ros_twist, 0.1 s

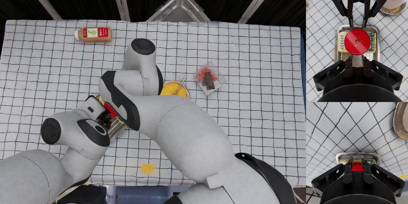R 522 72 49, -24 24 -94, -65 -76 -3, 30. L 425 154 50, 24 -19 -95, -63 -78 -1, 30. Camera 347 -50 911, 17 1 -99, 7 -100 0

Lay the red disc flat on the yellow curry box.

right_twist: {linear: {x: 0.007, y: -0.007, z: 0.001}, angular: {x: -0.02, y: 0.03, z: -0.01}}
right_gripper: {position: 0.030}
left_twist: {linear: {x: -0.007, y: 0.003, z: -0.001}, angular: {x: 0.00, y: 0.00, z: 0.03}}
left_gripper: {position: 0.030}
